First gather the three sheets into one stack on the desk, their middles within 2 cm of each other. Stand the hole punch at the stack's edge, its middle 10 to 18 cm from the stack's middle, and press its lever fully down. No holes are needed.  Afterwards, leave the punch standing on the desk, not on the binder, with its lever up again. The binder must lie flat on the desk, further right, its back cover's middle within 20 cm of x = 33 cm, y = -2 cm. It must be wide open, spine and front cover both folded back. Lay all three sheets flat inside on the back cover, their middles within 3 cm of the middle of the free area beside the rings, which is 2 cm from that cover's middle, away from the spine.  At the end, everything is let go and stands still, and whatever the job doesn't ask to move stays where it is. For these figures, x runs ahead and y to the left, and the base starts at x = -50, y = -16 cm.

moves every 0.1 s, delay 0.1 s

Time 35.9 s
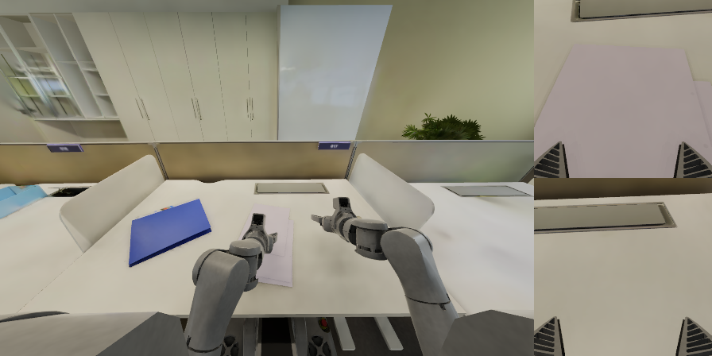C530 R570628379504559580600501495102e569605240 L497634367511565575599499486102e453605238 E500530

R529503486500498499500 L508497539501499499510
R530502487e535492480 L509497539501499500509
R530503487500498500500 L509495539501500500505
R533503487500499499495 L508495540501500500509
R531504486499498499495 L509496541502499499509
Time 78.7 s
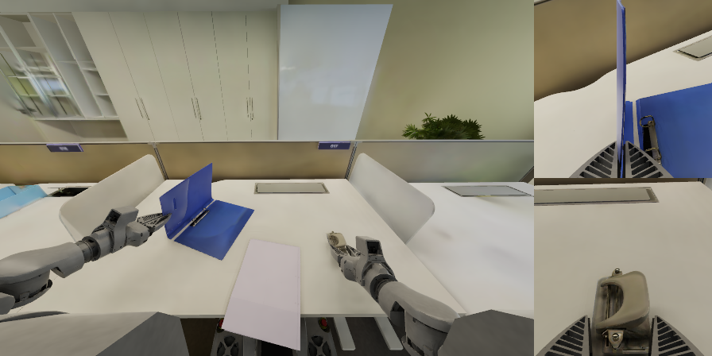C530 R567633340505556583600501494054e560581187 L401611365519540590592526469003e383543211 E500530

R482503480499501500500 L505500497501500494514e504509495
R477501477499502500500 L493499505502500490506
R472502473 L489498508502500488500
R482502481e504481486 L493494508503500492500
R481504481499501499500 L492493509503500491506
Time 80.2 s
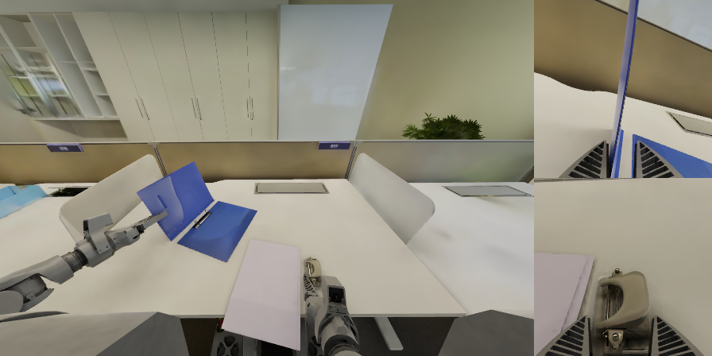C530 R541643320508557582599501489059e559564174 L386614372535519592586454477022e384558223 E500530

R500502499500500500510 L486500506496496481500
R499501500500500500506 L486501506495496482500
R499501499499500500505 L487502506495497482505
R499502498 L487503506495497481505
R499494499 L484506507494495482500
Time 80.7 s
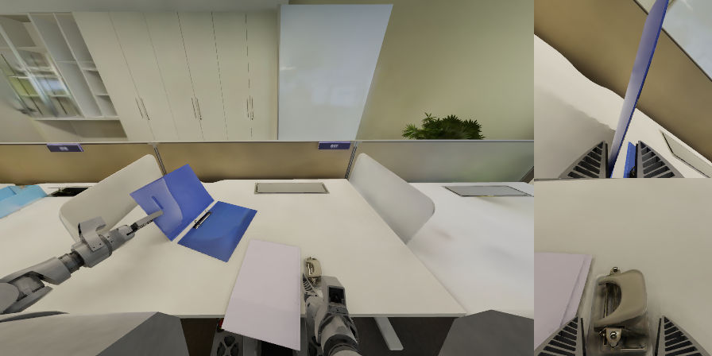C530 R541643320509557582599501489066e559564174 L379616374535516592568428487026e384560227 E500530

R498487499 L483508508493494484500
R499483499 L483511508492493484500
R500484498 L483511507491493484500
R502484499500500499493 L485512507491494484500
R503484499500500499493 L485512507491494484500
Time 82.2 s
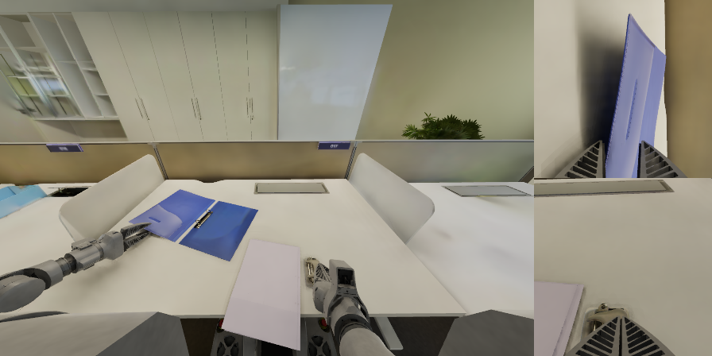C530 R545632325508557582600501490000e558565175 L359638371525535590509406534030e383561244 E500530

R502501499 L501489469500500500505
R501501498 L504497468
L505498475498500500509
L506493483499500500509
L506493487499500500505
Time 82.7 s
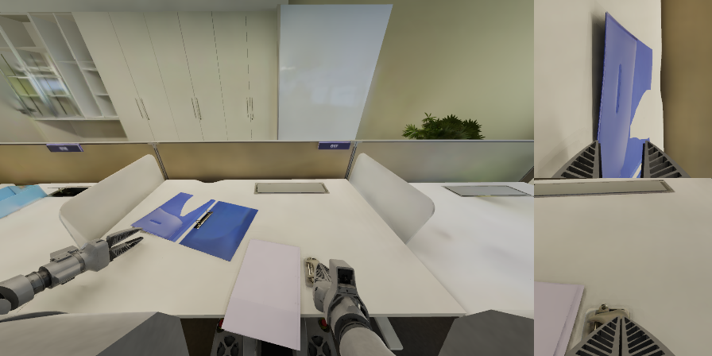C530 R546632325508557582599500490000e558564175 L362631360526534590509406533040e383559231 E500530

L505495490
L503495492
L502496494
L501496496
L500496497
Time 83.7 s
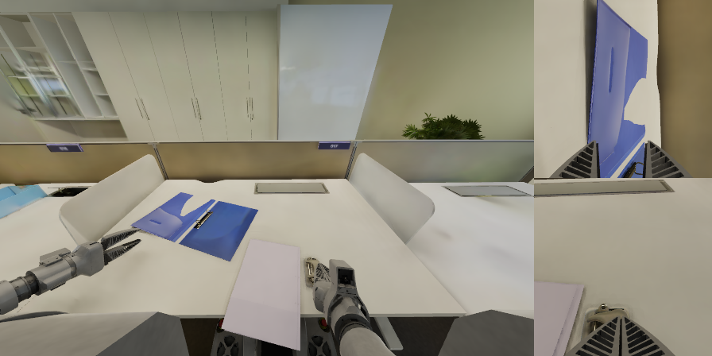C530 R546632325508557582599500490000e557564175 L366627354527535590509406534040e384557221 E500530

L497499501
L497499501
L497499501
L496499501
L498499501
hold
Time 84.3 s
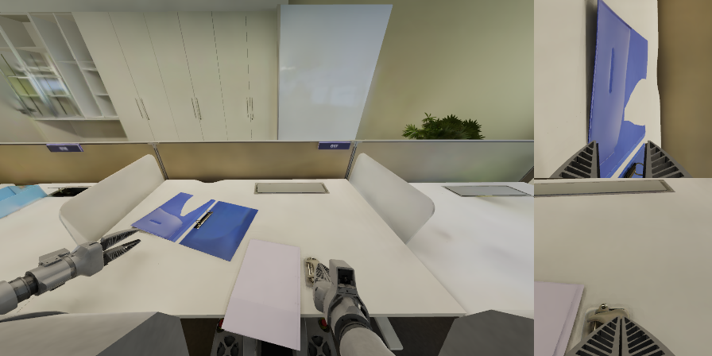C530 R546632325508557582599500490000e557564175 L365627355526535590509406534040e385557220 E500530

hold
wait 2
R500503500
R500507500
R500509500
R501508501
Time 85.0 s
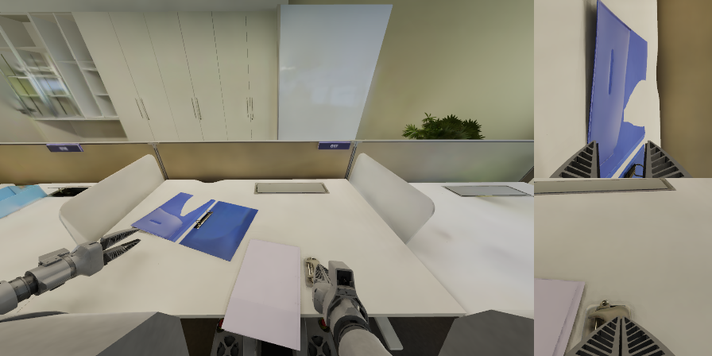C530 R545634324508557582599500490000e557564175 L365627355526535590509406534040e385557220 E500530

R501508501
R500510501
R499509501
R499508501
R500507501
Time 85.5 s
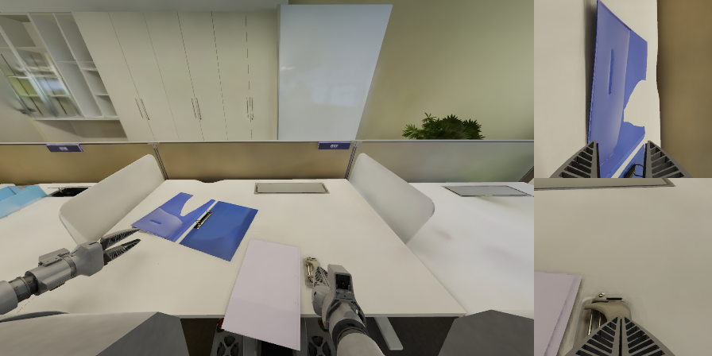C530 R546638324509557582599500490000e557565175 L365627355526535590509406534040e385557220 E500530

R500507501
R499507501
R499507501
R500507500
R500507499
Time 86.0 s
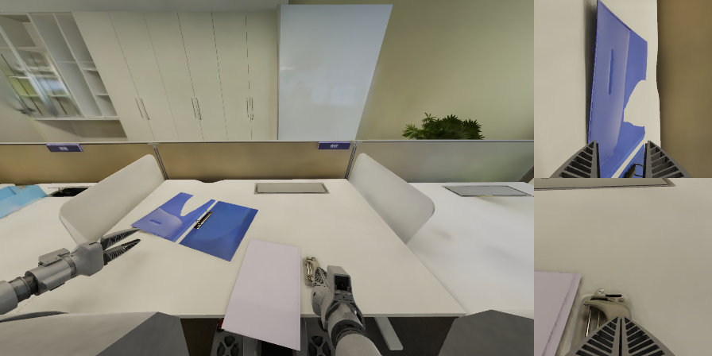C530 R546638325509556582599500490000e557565175 L365627355526535590509406534040e385558220 E500530

R500507498
R500507498
R500506498
R500506498
R500507498
R500507498
R500497498499500501514 L512500491501501500500
R500488498499500501505 L524500482502502499500
R500482498 L531505476502503499500
R500489498 L519505484
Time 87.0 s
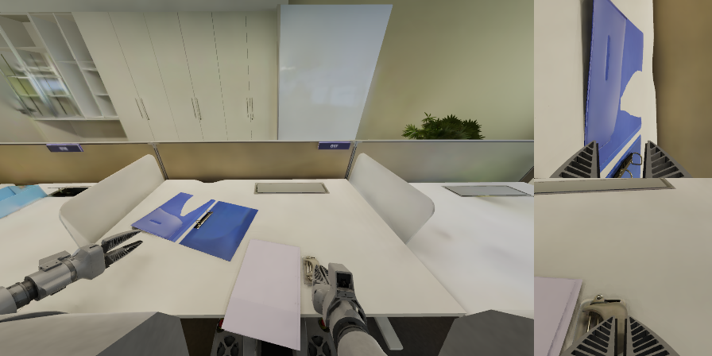C530 R545633325507556582599502490000e557565175 L374626349529532590509405531040e388559213 E500530

R509489503499500499531 L519504485501501499500
R518484509499501499531 L525502482502502499500
R521479513500501500518 L531503477502503499500
R512486509 L518502485
R515489511501500500540 L519503485501501499500
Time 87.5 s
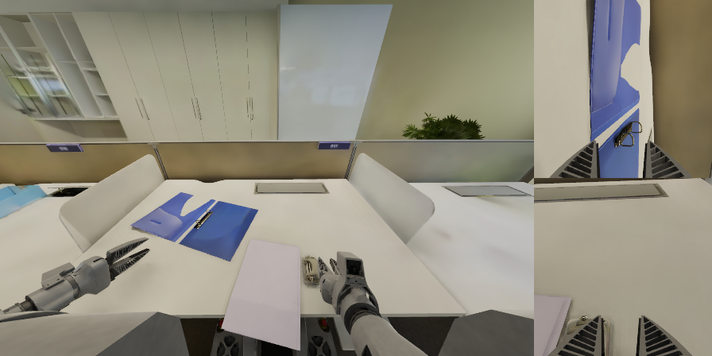C530 R552627328508557582599501489040e556568177 L385627341532529590508404528040e393560204 E500530

R523488516500500500540 L525502481501502499500
R527483519501500500527 L530503477501503499500
R516487513501500500509 L518502485
R516488513501500501540 L519502485501502500500
R522486517500500501540 L526502481502503500500
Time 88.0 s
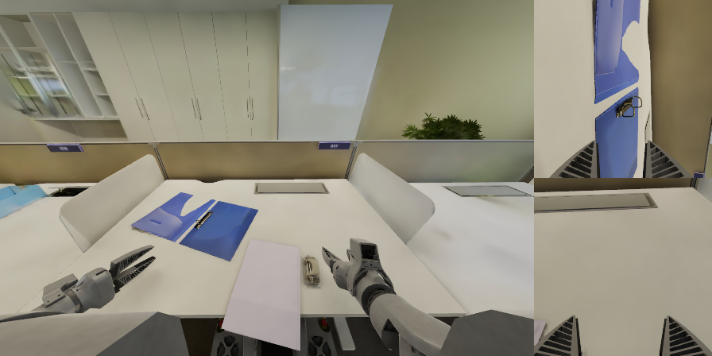C530 R563622334508558581599500490101e554576184 L396627333536526590509404525040e399560196 E500530

R527483520501500500528 L531502477502503499500e519504481
R515487514501500500510 L520503485e514504487
R504493507 L521501485501502498500
R499497503 L528501481502503499500
R499498502 L534502476502503498500
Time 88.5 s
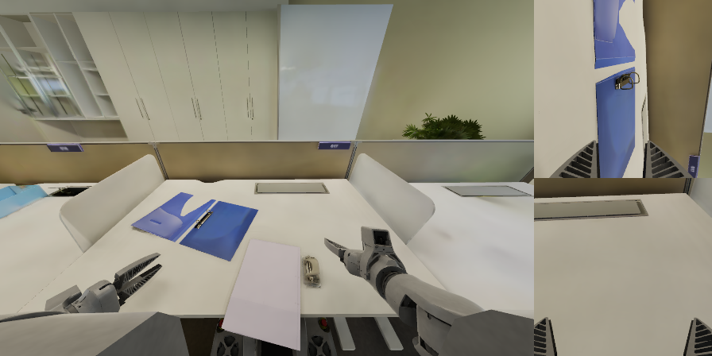C530 R569618338509557581599500489119e552584191 L408627325539523589508403521040e405561189 E500530

R499499502 L522502484
R499499502 L521502484501502499500
L529502480502503499500
L533503477502503498500
L520502486
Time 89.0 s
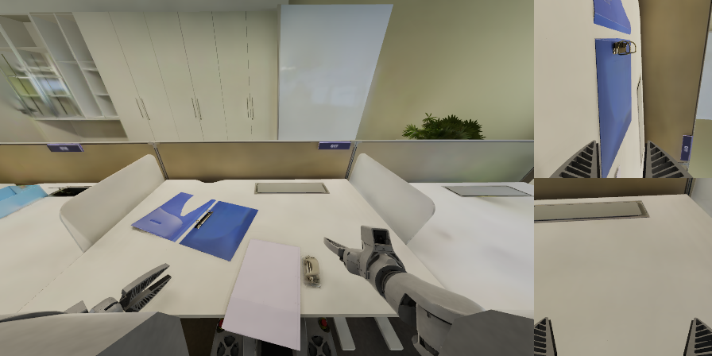C530 R569618339508557582599500490119e552584192 L420628317543519588507402518040e412560184 E500530

L519501486501502499500
L527501481501503499500
L532502477501503499500
L519502486
L518502486501501499500
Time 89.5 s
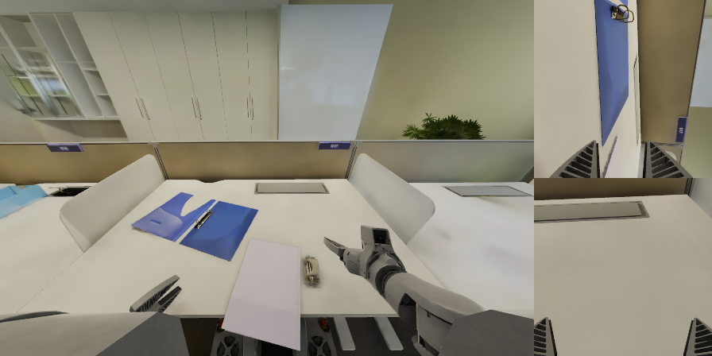C530 R569618339508557582599500490119e552584192 L431628309546517587506401516040e418558178 E500530

L526502481502502499500
L532502477502503499500
L519501486
L519501486501502499500
L526501482502503499500
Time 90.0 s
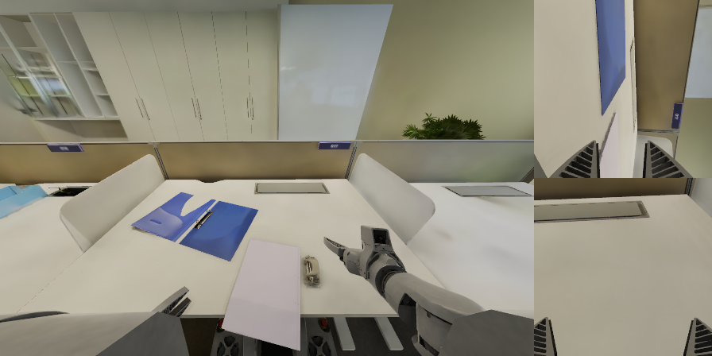C530 R569618339508557582599500490119e552584192 L442628301550514586506401513040e422556175 E500530

L531501478502503499500
L519501486
L518501486501501499500
L526501481502502499500
L531501477502503499500
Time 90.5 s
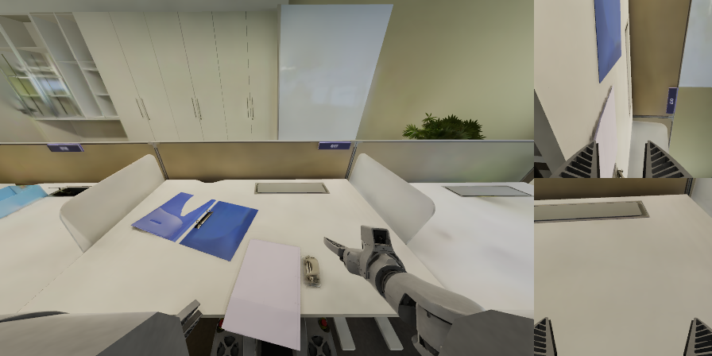C530 R569618339508557582599500490119e552584192 L456629292553510584505400509040e427553172 E500530

L519501486
L519503488501501499500
Re505499498 L528505484502502499500
Re506499497 L532507481501502499500
L518505488
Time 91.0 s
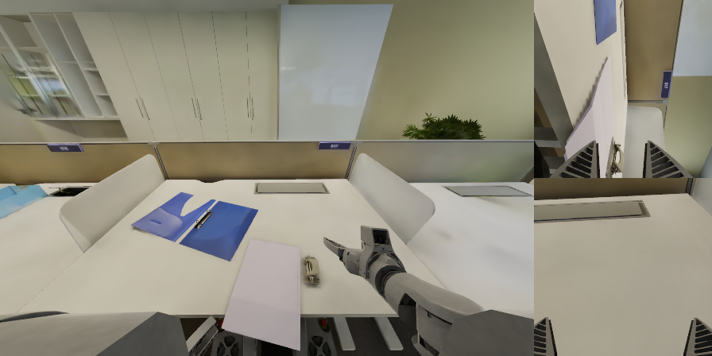C530 R568618339508557582599500490119e552584192 L468630285556507583503400506040e431553171 E500530

L518509492500501500500
L527515491
L530516492501501499500
L518510496
L514510499
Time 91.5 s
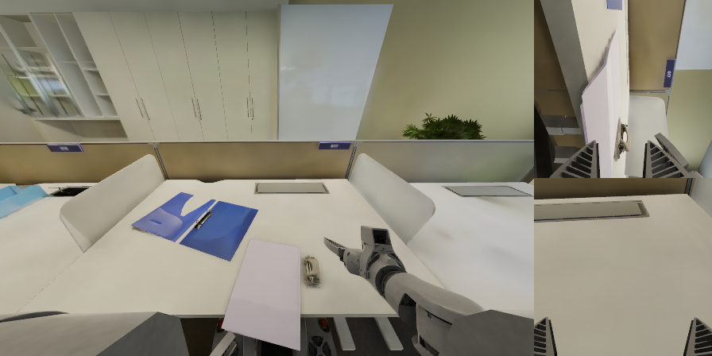C530 R569618339508557582599500490119e553584192 L478636281557506582503400506040e434555171 E500530

L516511499
L515510500
L512508500e498507504
Re505499498 L511507500e496506504
Re506499498 L508507500
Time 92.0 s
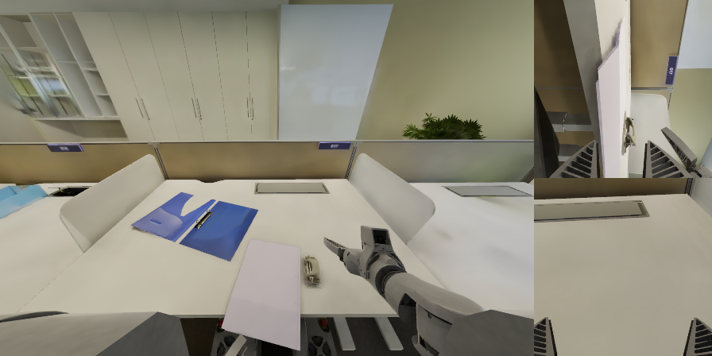C530 R568618339508557582599501490119e553584192 L484640281557506582503400505040e436558172 E500530

L506505500
L506504500
L507505499
L507505499
L507504500
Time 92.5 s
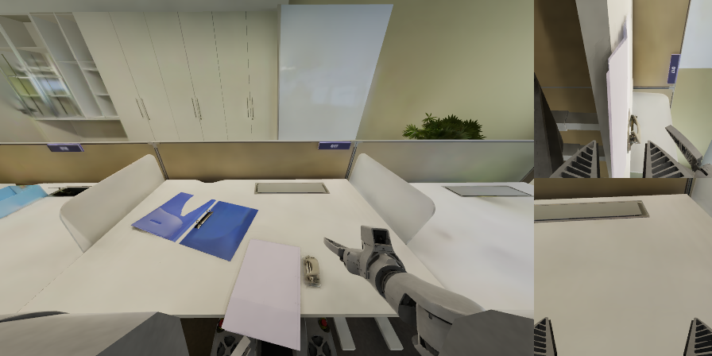C530 R569618339508557582599500490119e554585192 L486642281557506582503400506040e436560173 E500530

L506502500e493503503
L504501500e493502503
Re505499498 L501502499
Re505499498 L501501499
hold
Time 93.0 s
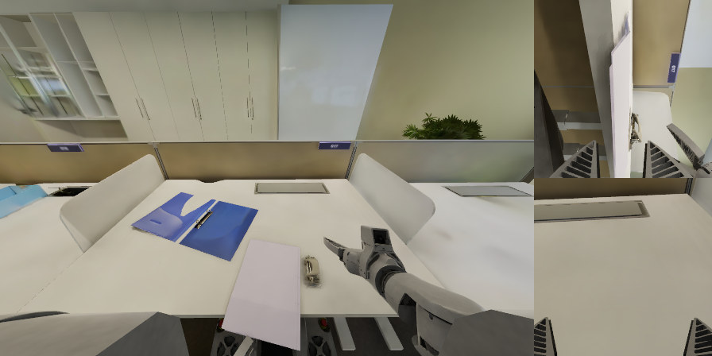C530 R569618339508557582599500490119e555585192 L487643281557506582503400505040e435561173 E500530

hold
hold
L506501507
L512501514
L515499519501500500492
L515499520501500500492
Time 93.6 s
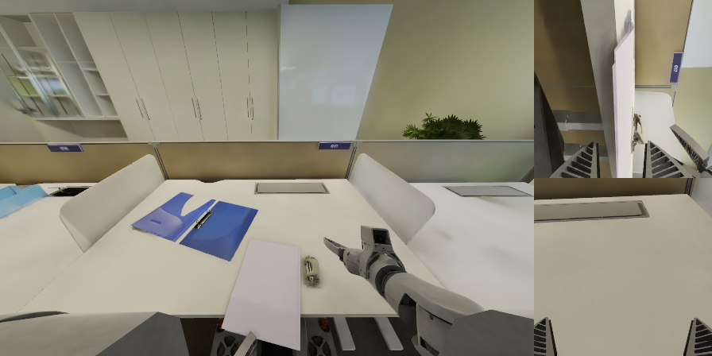C530 R569618339508557582599500490119e556585192 L491644286557506582504400505034e436563175 E500530

L515500520500501500489
L515499520500501499495
L510498512501501499478
L505498504501500499481
L503499500500500500493
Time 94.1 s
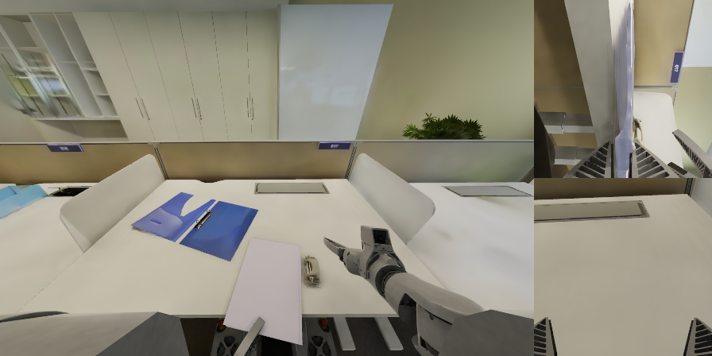C530 R569618339508557582599500490119e556585192 L495644292557506582503400505013e438566176 E500530

L502500500500500500494
L501500500500500500494
L501500499500501500495
L501475500
L501451501
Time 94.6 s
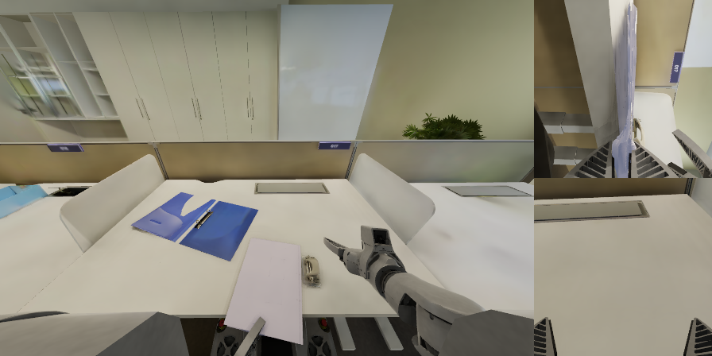C530 R569618339508557582599500490119e556585192 L496637293558506582503400505013e438561174 E500530

L499440504
L498441507
L498441510
L499442512
L499442512
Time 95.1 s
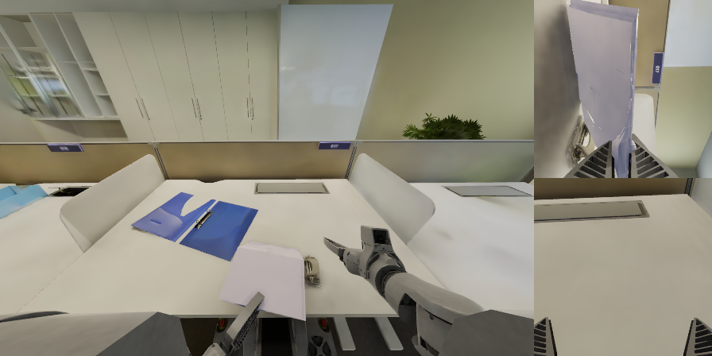C530 R569618339508557582599500490119e556585192 L495611298557506582503400505013e439546167 E500530

L499441512
L499442512
L500442512
L500442512
L500441512
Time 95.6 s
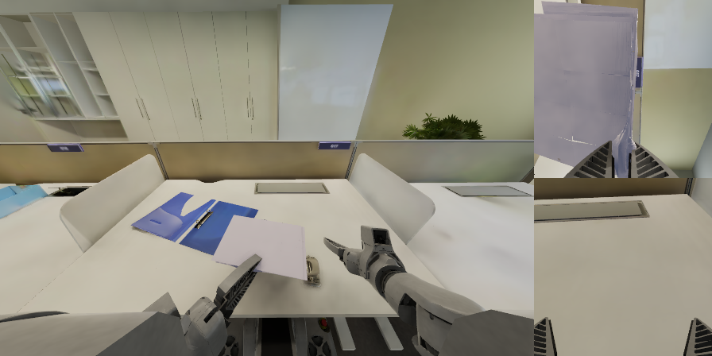C530 R569618339508557582599500490119e556585192 L493581305557506582503400505013e440532164 E500530

L502465506e506481498
L503489500e507494499
hold
hold
hold
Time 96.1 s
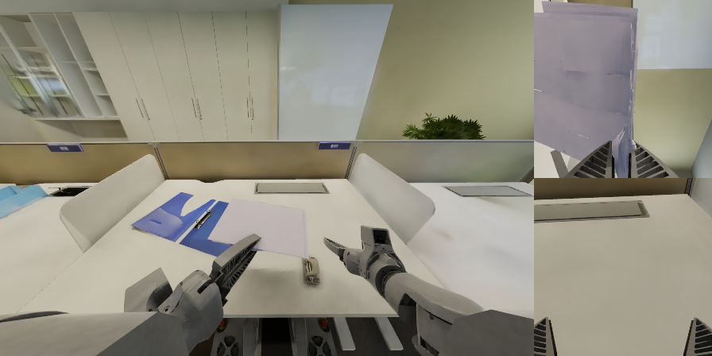C530 R569618339508557582599500490119e556585192 L493573307557506582503400505013e441526164 E500530

hold
hold
hold
hold
hold
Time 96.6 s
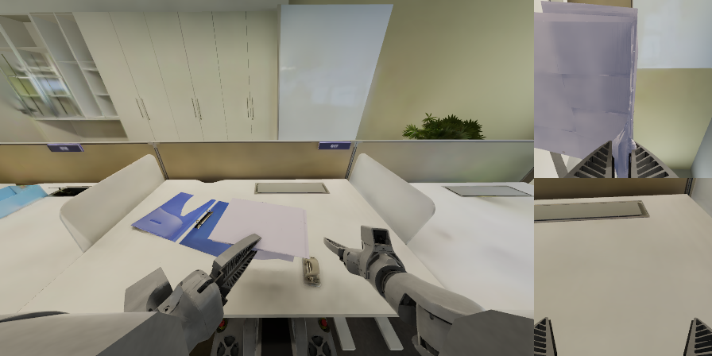C530 R569618339508557582599500490119e556585192 L493572307557506582503400505013e441526164 E500530

hold
hold
hold
hold
hold
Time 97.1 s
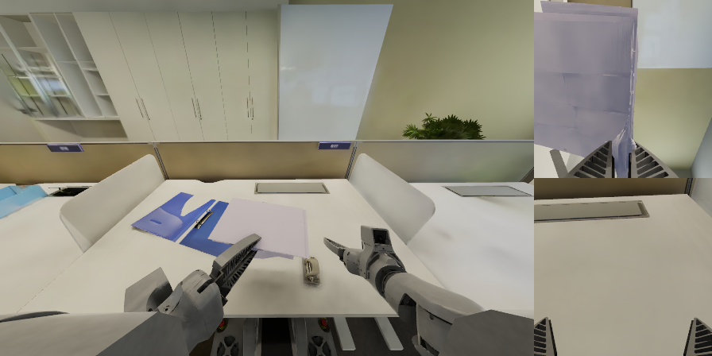C530 R569618339508557582599500490119e556585192 L493572307558506582503400505013e441526164 E500530

hold
hold
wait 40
L491500512
L481499524500501500490
L479498529
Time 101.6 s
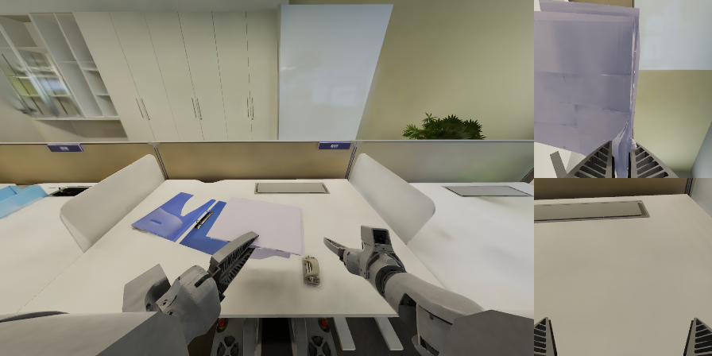C530 R569618339508557582599500490119e556585192 L488572312558507581503400506012e434533166 E500530

L487498520e477533511
L486498520501502501490
L480498525
L478499530501502500490
L485499520
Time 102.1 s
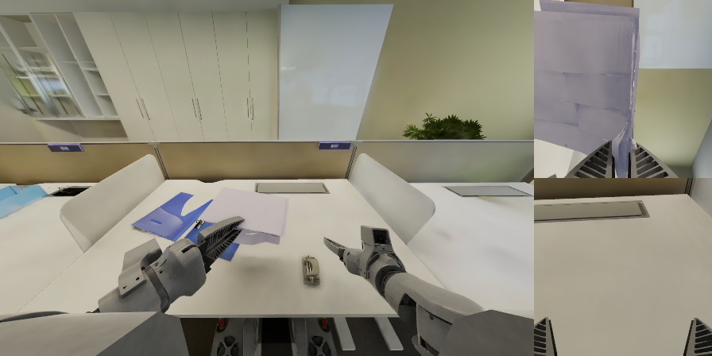C530 R569618339508557582599500490119e556585192 L480571324560506580503400506012e418547174 E500530

L484499521501501501490
L479499526501501501490
L476499531501502501490
L485499521
L485500522
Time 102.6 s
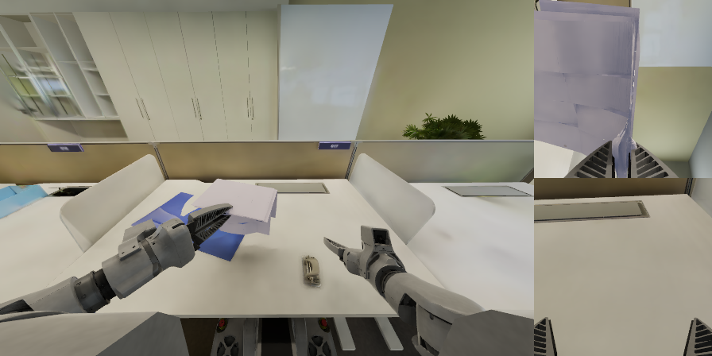C530 R569618339508557582599500490119e556585192 L472571333562506578503400505012e405553185 E500530

L480499527500501500490
L475499532
L484500522
L487499524500501501490
L484499531
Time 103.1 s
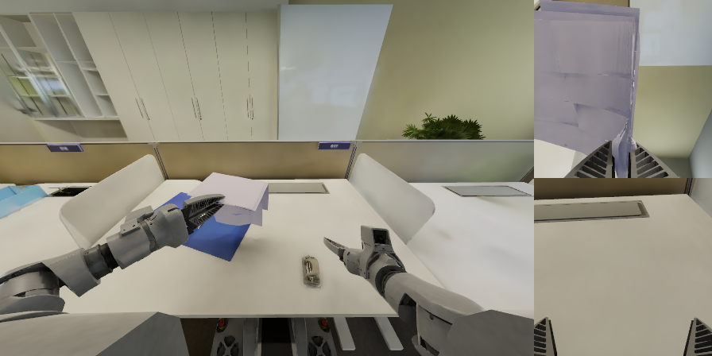C530 R569618339508557582599500490119e556585192 L464570344564506577503400505012e395555197 E500530

L481499537
L488499524500501500490
L491499525
L493500532
L491499538500501501490
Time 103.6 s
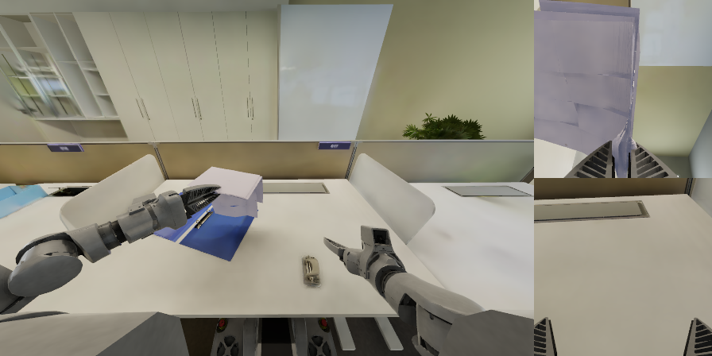C530 R569618339508557582599500490119e556585192 L458570359565506575503400506012e387556212 E500530

L492498527
L495498527
L497500534
L496497540500499501490
L496495528
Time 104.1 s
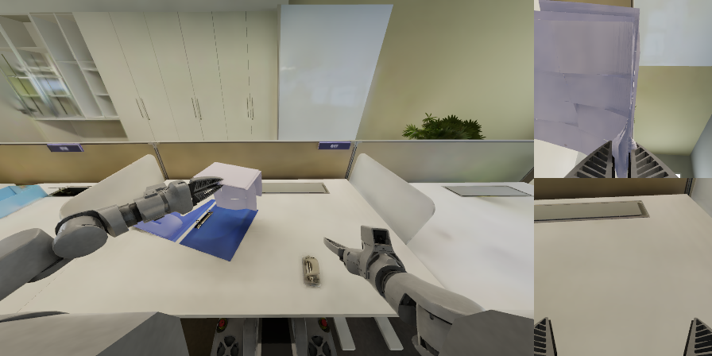C530 R569618339508557582599500490119e556585192 L456571375566508575504400507012e382554230 E500530

L498496528
L501500534499500500490
L500496541e497496540
L498493530e500501526
L497490530
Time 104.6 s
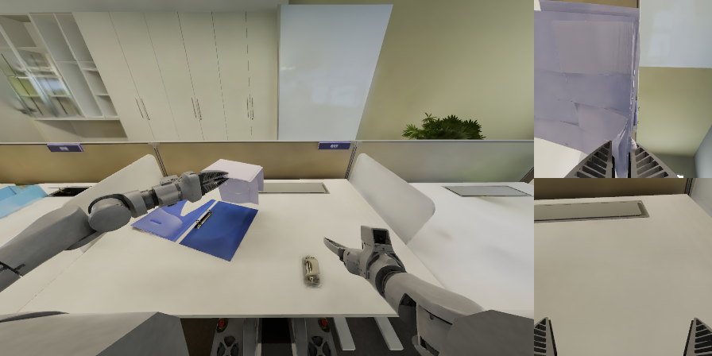C530 R569618339508557582599500490119e556585192 L458572389567509574504400508012e380551245 E500530

L500497535500499501490
L499493542
L496488531e504510522
L494493528500498501490e506515519
L498510527496499501490
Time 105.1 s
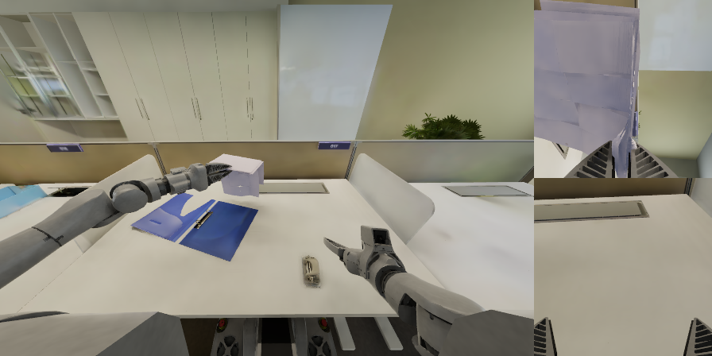C530 R569618339508557582599500490119e556585192 L459575403566513574506401512012e381552255 E500530

L494514508496499502490
L490512487496499502490
L491527473494500502490e498502477
L494526481495500502490e501509484
L496526479495500501490
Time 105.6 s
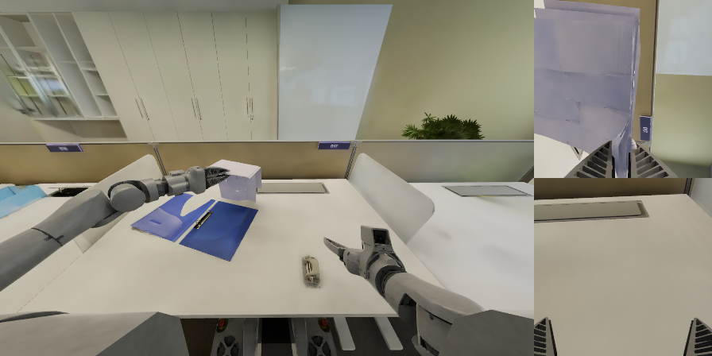C530 R569618339508557582599500490119e556585192 L455581398565519574508402518012e381553253 E500530

L494524475495500501490
L493531469493501502490
L496524478494501501490
L496523478495500501490e503510482
L493524474495500502490e504512477
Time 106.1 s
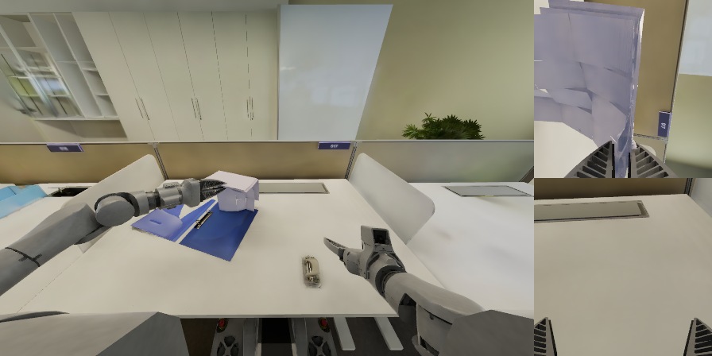C530 R569618339508557582599500490119e556585192 L452589388565525572510404525012e381554245 E500530

L493529470494500501490
L496522479496500501490
L496523479496500501490
L493526476496500502490
L492532472495500502490
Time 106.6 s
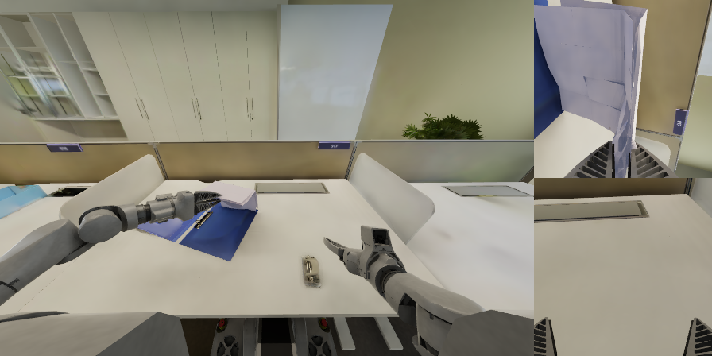C530 R569618339508557582599500490119e556585192 L448599377564531570512406531012e382557236 E500530

L495523481496500501490
L496523482496500501490
L494527479496500502490e505508486
L493533475496500502490e506509484
L495522484
